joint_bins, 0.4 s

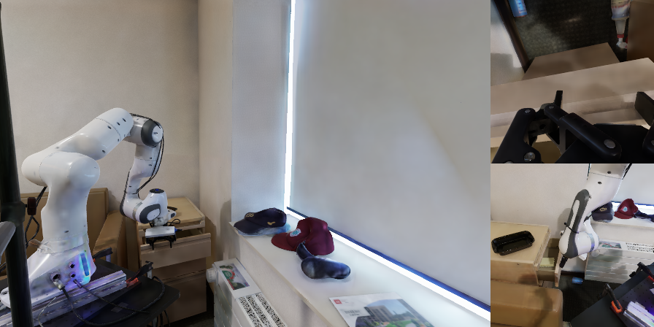R joints 4 54 10 -126 11 192 -44, 513 140 -92, 20 13 -97, -64 77 -2, 85. Camera -377 -814 531, 88 45 -13, 46 -89 1

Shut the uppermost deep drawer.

141 137 130 147 135 131 136 252
